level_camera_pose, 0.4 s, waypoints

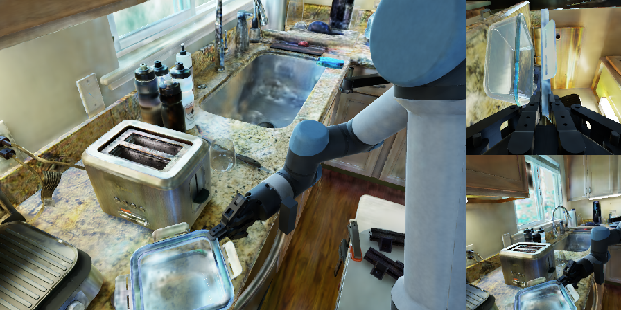R -33 526 391, -76 5 -64, -4 -100 -3, 9. Camera 628, 0 63 78, 100 0 0
R492631348424505436496400497009

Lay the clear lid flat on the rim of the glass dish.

R492634347424505436496400497000
